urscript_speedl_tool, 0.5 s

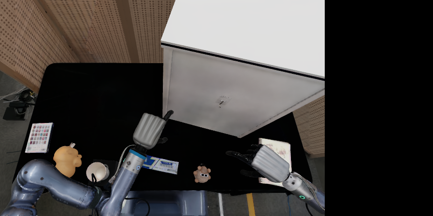R 261 630 53, -67 74 -5, -61 -52 60, 89, tips -12 81 134, -18 155 142, -21 85 84, -35 80 71, -51 87 61. L 21 623 179, 54 80 28, 22 -45 86, 88, tips -18 84 132, -12 158 137, 6 84 83, 22 84 71, 39 90 64. Camera 886, 0 93 38, 100 -1 0

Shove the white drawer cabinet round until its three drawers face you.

speedl(in_tool([0.002, 0.028, -0.130, -0.52, 0.37, 0.31]), a=5) # right
rq_move(2) # right
set_thumb([0.000, 0.000, 0.000]) # right
set_index([0.000, 0.000, 0.000]) # right
set_middle([0.000, 0.000, 0.000]) # right
set_ring([0.000, 0.000, 0.000]) # right
set_little([0.000, 0.000, 0.000]) # right
speedl(in_tool([-0.074, 0.116, -0.111, -0.64, -0.20, 0.15]), a=5) # left
rq_move(0) # left
set_thumb([0.000, 0.000, 0.000]) # left
set_index([0.000, 0.000, 0.000]) # left
set_middle([0.000, 0.000, 0.000]) # left
set_ring([0.000, 0.000, 0.000]) # left
set_little([0.000, 0.000, 0.000]) # left
